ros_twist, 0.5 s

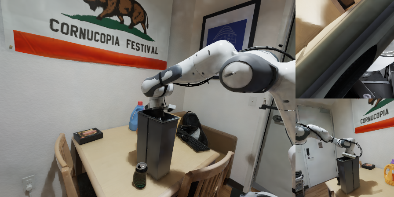R 553 -85 234, -38 14 -92, -58 74 35, 55. Camera 194 502 569, 62 -76 -17, -76 -64 7

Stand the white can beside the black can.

twist: {linear: {x: 0.001, y: -0.013, z: 0.051}, angular: {x: -0.25, y: 0.05, z: -0.08}}
gripper: {position: 0.015}
